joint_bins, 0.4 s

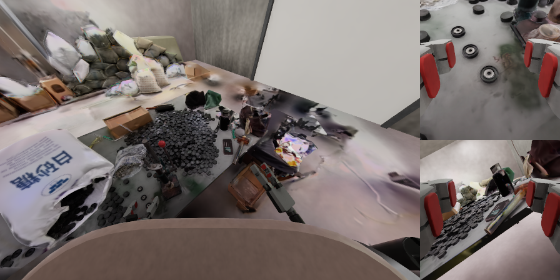R joints -100 88 -132 13 18 93 -155, 456 -307 132, 92 39 10, 38 -76 -53, 106. L joints -29 -65 146 -129 -85 -67 90, 261 393 52, 79 15 -60, 16 -99 -4, 106. Torso joints 94. Base. Camera 76 1 823, 66 1 -75, 0 -100 -1

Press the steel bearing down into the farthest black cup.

128 128 128 128 128 128 128 255 149 83 131 136 165 133 126 254 128 128 128 128
